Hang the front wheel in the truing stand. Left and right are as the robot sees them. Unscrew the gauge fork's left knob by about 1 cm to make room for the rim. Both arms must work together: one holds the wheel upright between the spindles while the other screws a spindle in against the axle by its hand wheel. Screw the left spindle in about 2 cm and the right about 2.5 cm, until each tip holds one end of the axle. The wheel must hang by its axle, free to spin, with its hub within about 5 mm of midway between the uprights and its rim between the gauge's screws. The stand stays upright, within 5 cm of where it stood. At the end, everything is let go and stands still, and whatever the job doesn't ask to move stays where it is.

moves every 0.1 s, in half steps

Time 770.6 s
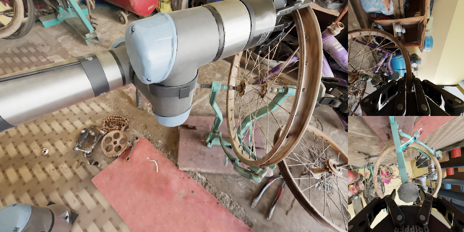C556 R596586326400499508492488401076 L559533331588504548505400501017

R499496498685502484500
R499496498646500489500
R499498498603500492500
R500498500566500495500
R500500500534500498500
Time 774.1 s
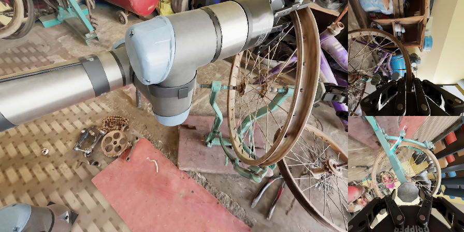C556 R596585326400499508493457410076 L559534331588503547504400500017

R500500500658500488500
R500500500677502486500
R500500500685502484500
R500500500643502488460
R500500500601502491460
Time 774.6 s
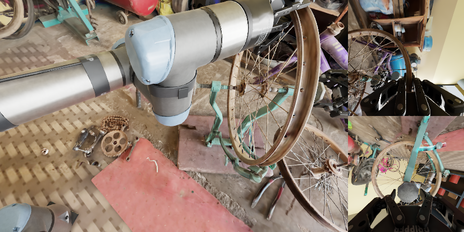C556 R596586326400499508492536407076 L559534331588503547503400500017

R500500500514500498460
R500498500437500506490
R499498498376498511460
R500496500338498514460
R500496500319498516460
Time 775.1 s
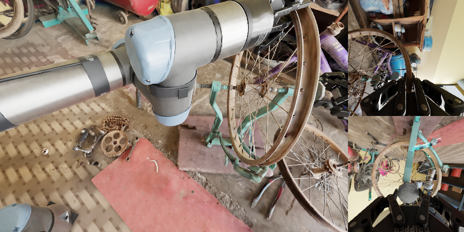C556 R596586326400499508492509401066 L559533331588503547503400500017

R500496500310498515490
R500498500352500512514
R500498500397500508511
R500498500481500502511
R500498500559502496511
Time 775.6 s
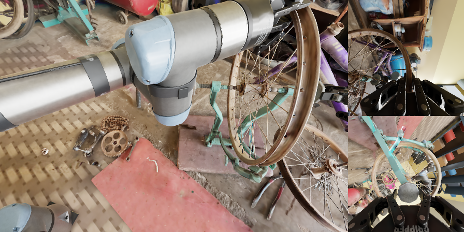C556 R596586326400499508494450413073 L559533331588503547503400500017

R499498498620502489507
R500498500657502486500
R500498500676502484500
R500496500685502484500
R500496500645500487500
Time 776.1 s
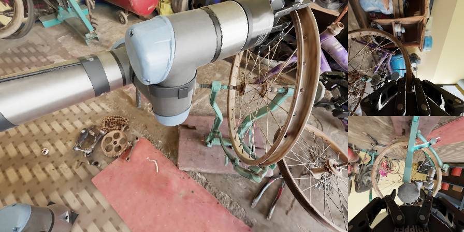C556 R596586326400499508492523403076 L559533331588503547503400500017

R500496500603500492500
R500498500563500494500
R502498499534500498500
R500500500514500498500
hold
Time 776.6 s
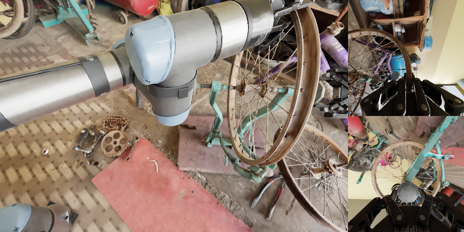C556 R596586326400500508493556418076 L559533331588503547503400500017

hold
hold
hold
hold
hold
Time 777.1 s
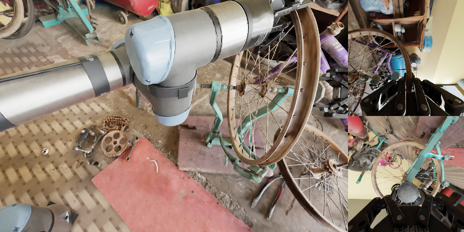C556 R596586326400500508493557418076 L559533331588503547503400500017

hold
hold
hold
hold
R502500499498500501460 L502500499
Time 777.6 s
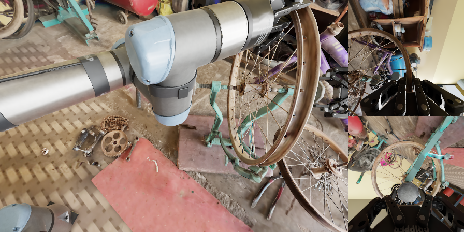C556 R596586326400500508493556418076 L559533331588503547503400500017

R504500500496500502460 L504500498
R506500499496500502460 L506500499
R506502499448500505490 L506500499
R505504502401500508460 L504502500
R505504502359500512460 L504502500
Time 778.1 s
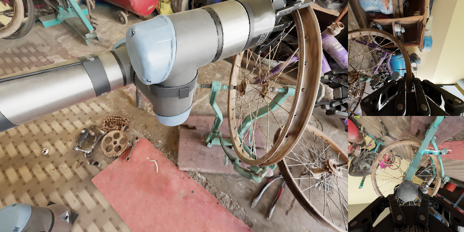C556 R596585325400499508493540409064 L559533331588503547503400500017

R503504503332500515460
R503504503319500516490
R503504501310500515490
R503504501355500513514
R504504498397498510513
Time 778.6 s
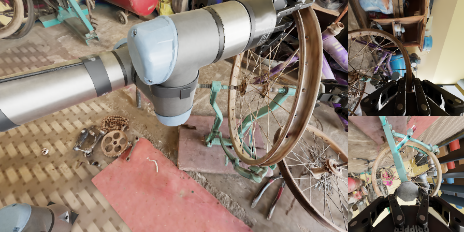C556 R596585326400499509492460409064 L560533331588503547503400500017

R504504498483500501513
R503504497559500496513
R500500500500500500509
R500500500
R500500500486500502500
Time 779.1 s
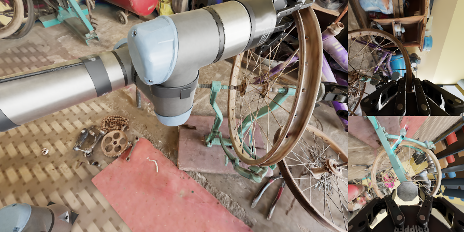C556 R596584326400499509493453412077 L560533331588503547503400500017

R500500500487500501500
R500500500492500501500
hold
hold
hold
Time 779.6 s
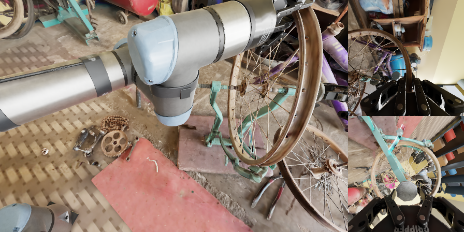C556 R596584326400499509493449415077 L560533331588503547503400500017

hold
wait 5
R498502501508500499500
R498504501516500497500 L498500501
R496504500523498497500 L496500502
R497502499560498493500
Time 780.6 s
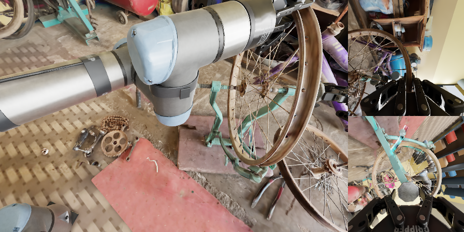C556 R596585326400499509493453412077 L560533331588503547503400500017

R497500497594498491500
R497498497626500489500
R497498497645500487500
R498498496656500487500
R499496498660500487500
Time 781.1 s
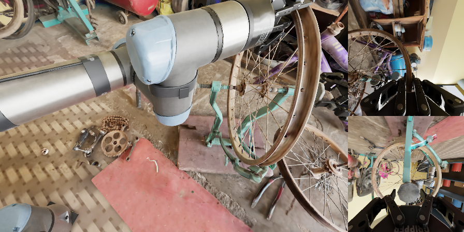C556 R596586326400500508492515401077 L559533331588503547503400500017

R499496498624500489500
R499496498585500494500
R499496498549500496500
R499496498523500499500
R499498498511500500500
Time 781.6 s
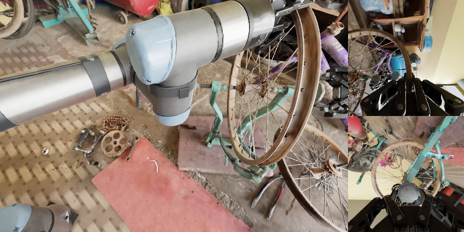C556 R596586326400500508493556417077 L559533331588503547503400500017

hold
hold
hold
hold
hold
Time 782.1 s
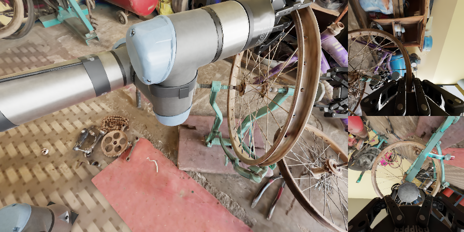C556 R596585326400500508493557418077 L559533331588503547503400500017

R500500500496500500460
R500500500494500501460 L497500499
R500500500447500504460
R500500500401500508490
R498500501359500512460
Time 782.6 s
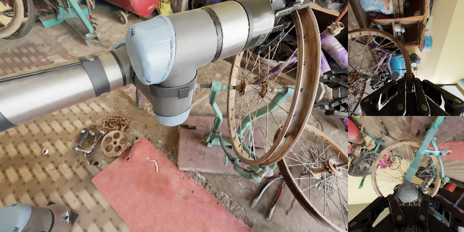C556 R596585326400500508493541409065 L559533331588503547503400500017

R498500501334500514460
R498500501319500516460
R498500501312500515490
R498500501355500513514
R498500501399500509511
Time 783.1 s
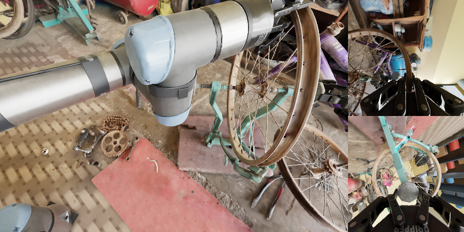C556 R596585326400499508493459409065 L559533331588503547503400500017

R497500499486500502511
R499500498563500494511
R499500498624500489507
R500500500662500486500
R500500500679500485500
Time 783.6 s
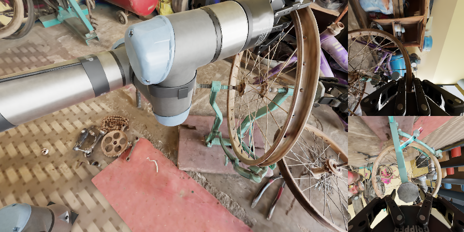C556 R595585326400499508492487401076 L559533331588503547503400500017

R500500500689500483500
R500500500646500489460
R500500500603500492460
R500498500517500499460
R500500500439500505490
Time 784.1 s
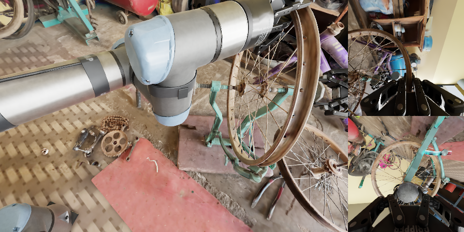C556 R595586326400500508493546411066 L559533331588503547503400500017

R500500500378500510460
R500500500342500512460
R500500500323500514460
R500500500314500514490
R500500500357500512514
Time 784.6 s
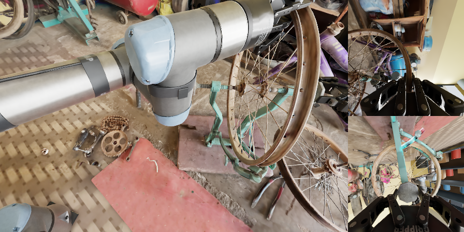C556 R595585326400499508493473404066 L559533331588503547503400500017

R500500500399500509510
R500500500486500502510
R500500500561500495510
R500500500624500489506
R500500500660500487500
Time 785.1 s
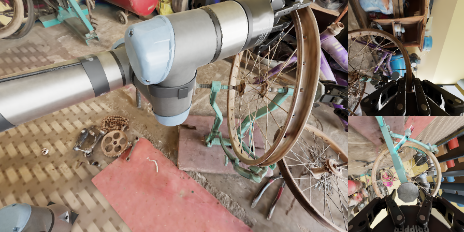C556 R595585326400499508493470405076 L559533331588503547503400500017

R500500500679500485500
R500498500690500485500
R500498500646500489460
R500500500603500492460
R500500500517500499460
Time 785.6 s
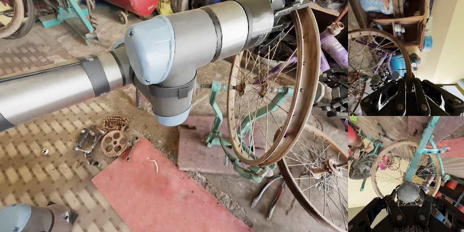C556 R595586326400500507493544411069 L559533331588503547503400500017

R500500500439500505490
R500500500380500509460
R500500500342500512460
R500500500323500514460
R500500500315500516490
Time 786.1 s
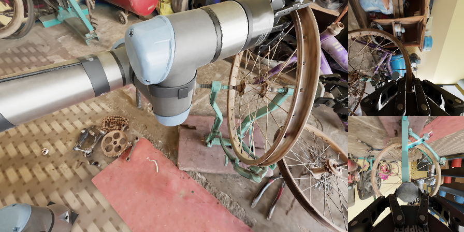C556 R595585326400499507493490401062 L559533331588503547503400500017

R500500500357500512514
R500500500401500508514
R500500500487500501514
R500500500565500493514
R500500500626500489510
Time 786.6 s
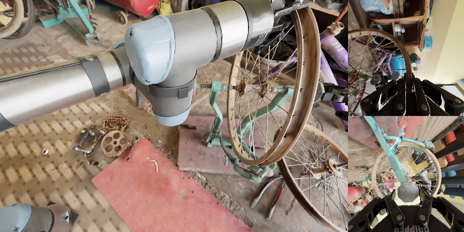C556 R595585326400499508493456410076 L559533331588503547503400500017

R500500500662500486500
R499498498681500484500
R499496498690500485500
R499496498649500487500
R499496498608500492500
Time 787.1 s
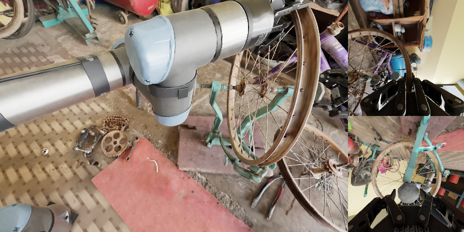C556 R595586326400500508493536407076 L559533331588503547503400500017

R499496498570500496500
R499496498539500498500
R499498498519500498500
R500500500508500499500
R500500500502500499460
